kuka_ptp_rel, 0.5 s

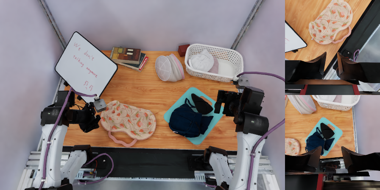R joints -15 44 63 -60 -7 -7, 202 -341 249, 75 -7 -65, -9 -100 1, 76. L joints 2 46 58 -80 34 55, 136 240 190, 32 -55 -77, -86 -51 1, 37. Camera -172 12 955, 51 2 -86, 2 -100 -1

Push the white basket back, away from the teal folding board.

R: PTP_REL {A1 0.01, A2 -2.23, A3 1.10, A4 -2.87, A5 -0.17, A6 -0.10}
R: GRIP(76.7)
L: GRIP(37.6)
